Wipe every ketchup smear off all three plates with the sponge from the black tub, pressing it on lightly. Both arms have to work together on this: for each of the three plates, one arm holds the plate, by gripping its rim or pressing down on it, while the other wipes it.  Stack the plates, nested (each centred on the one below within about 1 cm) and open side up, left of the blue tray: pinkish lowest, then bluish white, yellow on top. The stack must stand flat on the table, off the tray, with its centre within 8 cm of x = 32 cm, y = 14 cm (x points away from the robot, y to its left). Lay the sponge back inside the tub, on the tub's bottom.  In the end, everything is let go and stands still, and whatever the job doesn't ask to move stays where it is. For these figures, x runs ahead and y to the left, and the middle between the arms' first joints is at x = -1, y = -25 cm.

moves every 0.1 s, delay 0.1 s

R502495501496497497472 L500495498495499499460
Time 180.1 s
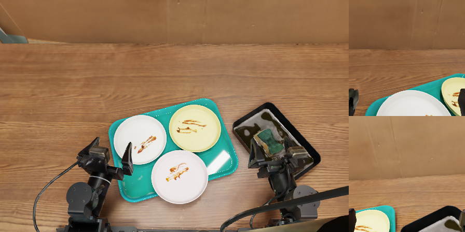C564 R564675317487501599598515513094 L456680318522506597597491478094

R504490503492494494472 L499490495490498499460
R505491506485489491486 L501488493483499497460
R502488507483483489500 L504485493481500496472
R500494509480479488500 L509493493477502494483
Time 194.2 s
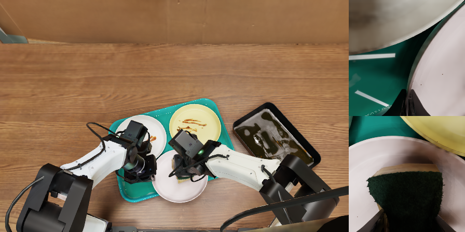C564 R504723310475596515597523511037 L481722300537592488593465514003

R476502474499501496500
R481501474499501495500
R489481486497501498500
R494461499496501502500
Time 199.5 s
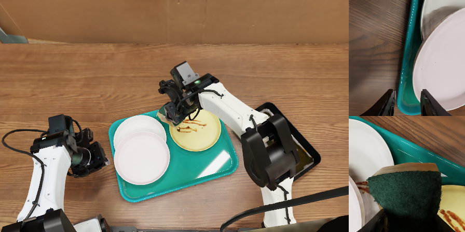C564 R496708351460591511571523566037 L444706309530594514586467540026

L500499502
L500499502
L500499502
L500499502
L500499502
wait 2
L504509506500507500500
L509520510500515500500
L513527507498517500500
L515529501496516499500
L511524497496510499500
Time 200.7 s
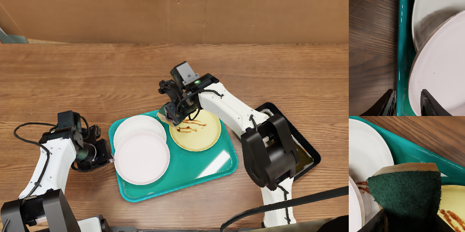C564 R496708351460591511571523566037 L447712313531594511590467529026

L507519496497504500500
L505513496
L504511496
L497506501500500501500
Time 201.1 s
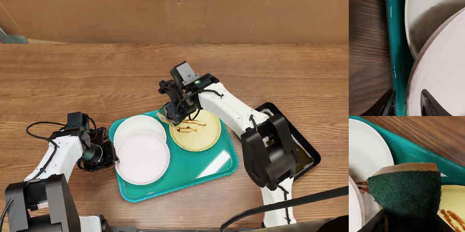C564 R496708351460591511571523566037 L450717313532594508591467524026

L491501506502499501500
L492500505
L493499504
L494498503
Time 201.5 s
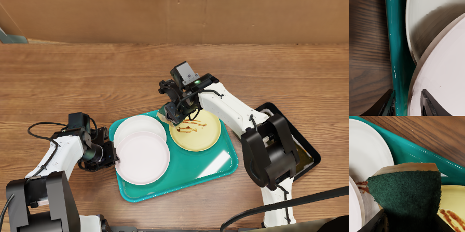C564 R496708351460591511571523566037 L449718314532594509591467524026

L495498503
L495498503
L495498503
L495498503
L495498503
L495498503
L496498503
L497498503
L498499502
